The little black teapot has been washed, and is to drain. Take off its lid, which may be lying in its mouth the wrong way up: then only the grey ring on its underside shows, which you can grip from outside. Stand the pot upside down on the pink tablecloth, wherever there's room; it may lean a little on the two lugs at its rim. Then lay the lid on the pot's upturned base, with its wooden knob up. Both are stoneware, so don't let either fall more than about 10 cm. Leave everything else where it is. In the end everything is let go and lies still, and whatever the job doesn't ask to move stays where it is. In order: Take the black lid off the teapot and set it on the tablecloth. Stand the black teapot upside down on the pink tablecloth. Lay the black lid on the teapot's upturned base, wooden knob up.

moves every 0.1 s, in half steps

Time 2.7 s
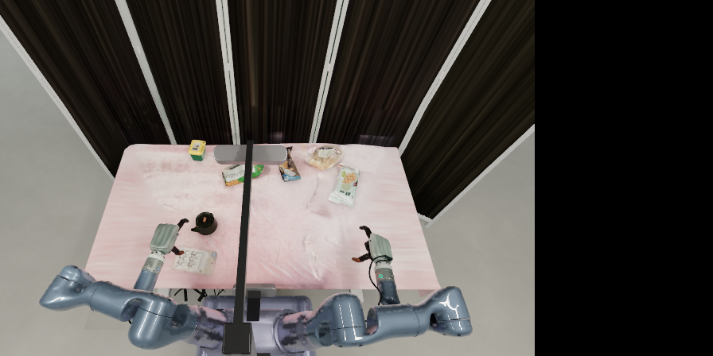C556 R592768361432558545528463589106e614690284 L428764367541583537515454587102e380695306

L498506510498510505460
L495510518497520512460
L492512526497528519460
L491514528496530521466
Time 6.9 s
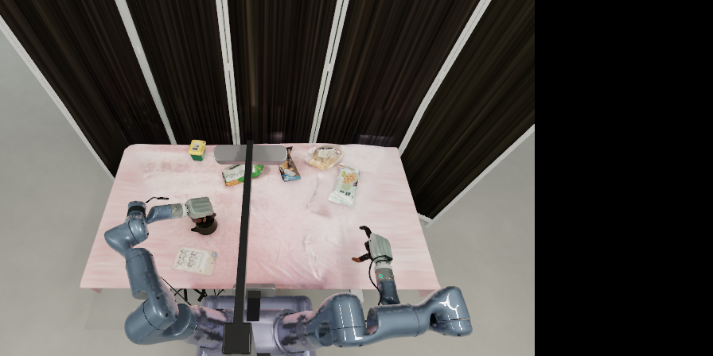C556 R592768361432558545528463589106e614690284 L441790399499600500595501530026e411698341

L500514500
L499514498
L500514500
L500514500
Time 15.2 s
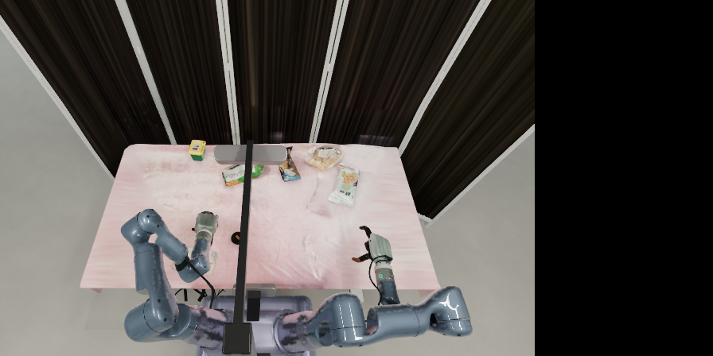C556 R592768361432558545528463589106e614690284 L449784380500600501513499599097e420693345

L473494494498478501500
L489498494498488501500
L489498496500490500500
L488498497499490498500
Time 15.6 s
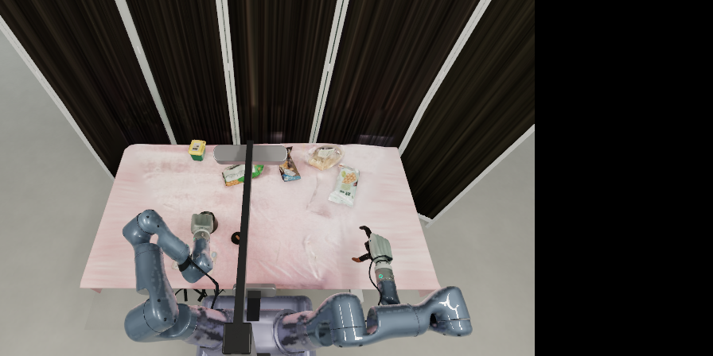C556 R592768361432558545528463589106e614690284 L446783379500600500502500600097e420694345

L487498495499490498500
L488496497500490500500
L489498496498490501500
L489498496498490501500
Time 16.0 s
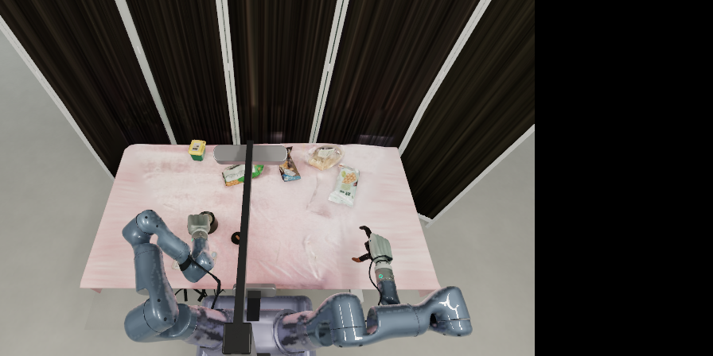C556 R592768361432558545528463589106e614690284 L443782378500600500494500600097e420694345

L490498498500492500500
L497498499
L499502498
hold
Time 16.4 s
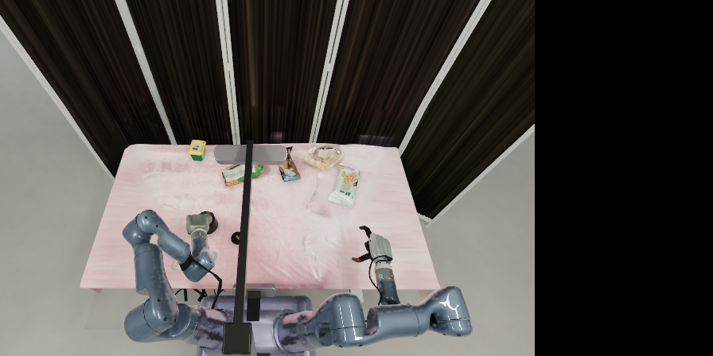C556 R592768361432558545528463589106e614690284 L442782378500600500492500600097e420694345

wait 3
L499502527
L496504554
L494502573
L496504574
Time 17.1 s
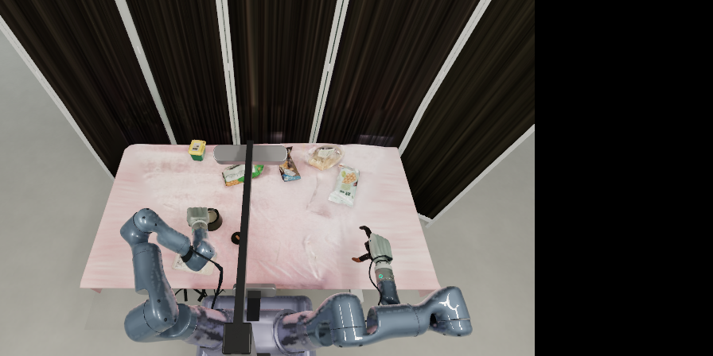C556 R592768361432558545528463589106e614690284 L441783389500600500492500600097e419692345

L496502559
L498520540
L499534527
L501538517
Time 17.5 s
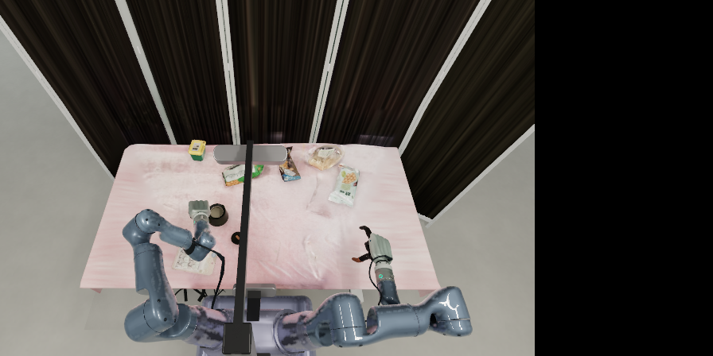C556 R592768361432558545528463589106e614690284 L441788397500600500491500600097e420694345

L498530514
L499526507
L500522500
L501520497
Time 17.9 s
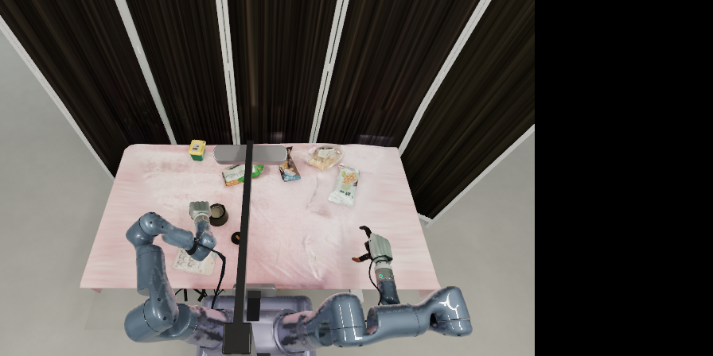C556 R592768361432558545528463589106e614690284 L441792398500600500492500600097e421697345

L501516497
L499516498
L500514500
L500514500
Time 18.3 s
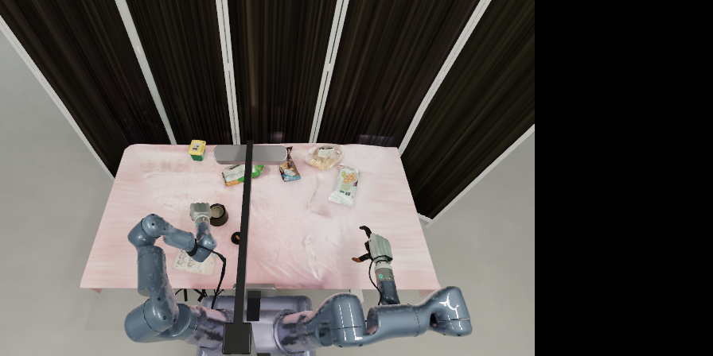C556 R592768361432558545528463589106e614690284 L440795399500600500492500600097e422700345

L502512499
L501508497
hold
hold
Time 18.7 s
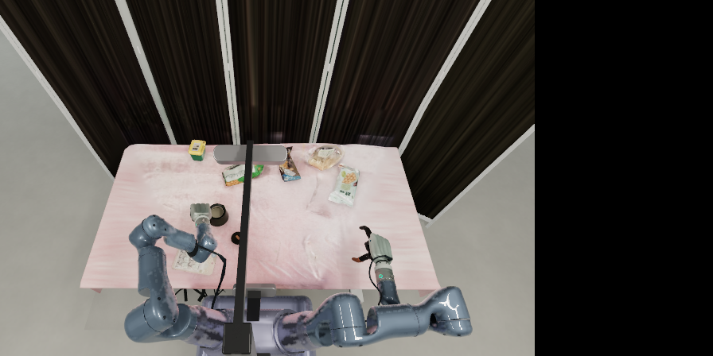C556 R592768361432558545528463589106e614690284 L440796399500600500492500600097e422700345

hold
L498468501
L497436503
L519438529
L545460541
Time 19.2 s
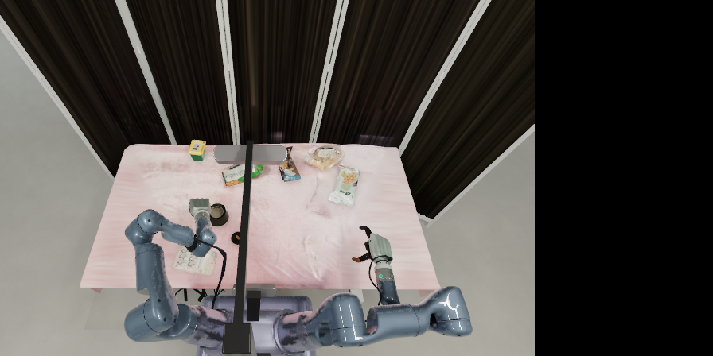C556 R592768361432558545528463589106e614690284 L442788401499600500491500600097e422694346

L551476536
L541504528
L529524520
L525530513
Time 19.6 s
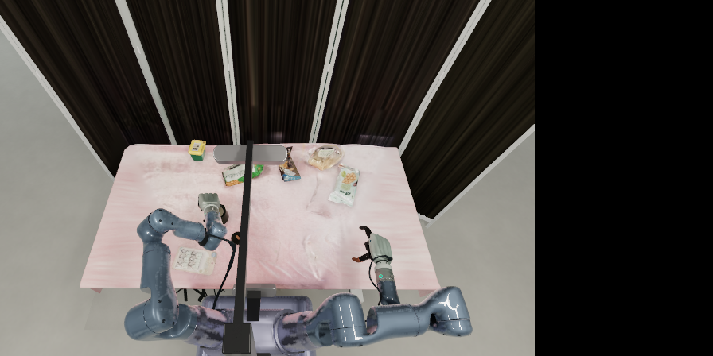C556 R592768361432558545528463589106e614690284 L450789406500600500492500600097e428696347

L521524512
L515516509
L508514503
L503514501
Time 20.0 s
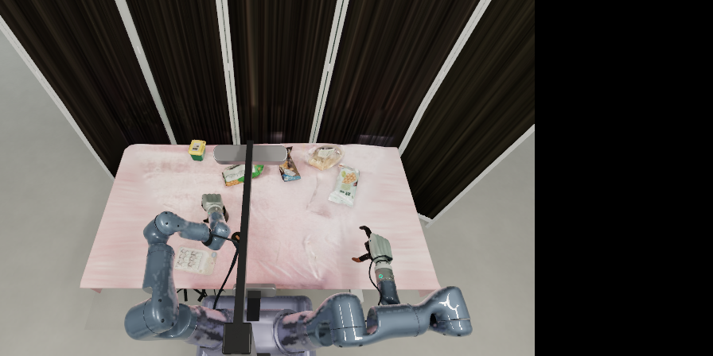C556 R592768361432558545528463589106e614690284 L452792408500600500492500600097e431699347

L500514500
L499514498
L500514500
L500514500
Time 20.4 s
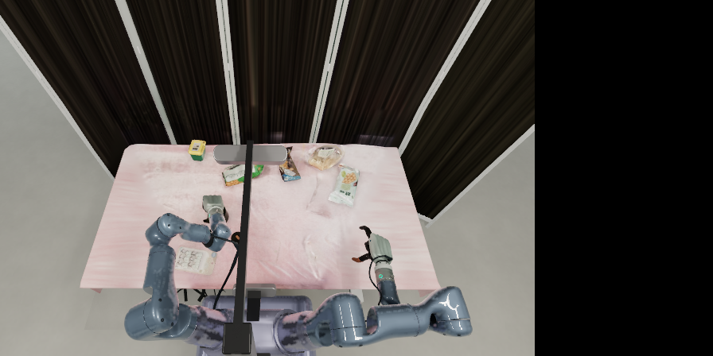C556 R592768361432558545528463589106e614690284 L452795408500600500492500600097e432702347

L498512501
L498506501
hold
hold
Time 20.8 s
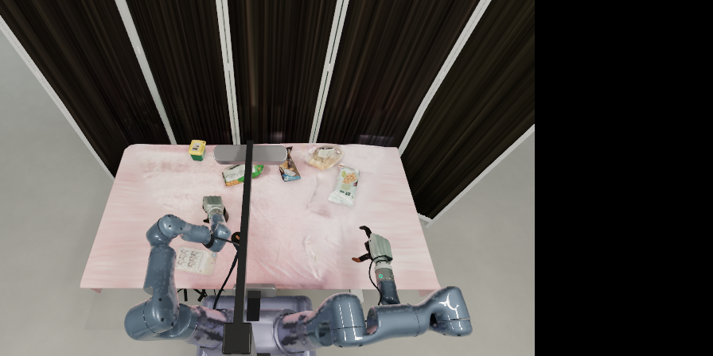C556 R592768361432558545528463589106e614690284 L452797408500600500492500600097e433703347

hold
L500500500500500500460
L500500500500500500460
L500500500500500500460
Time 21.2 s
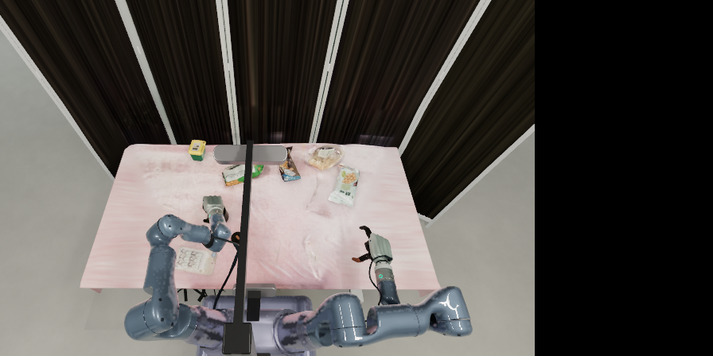C556 R592768361432558545528463589106e614689285 L452796408500600500492500600083e432703347

L500500500500500500460
L500500500500500500460
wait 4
R485494507498498505500 L500470500
R473488512498494510500 L500440500
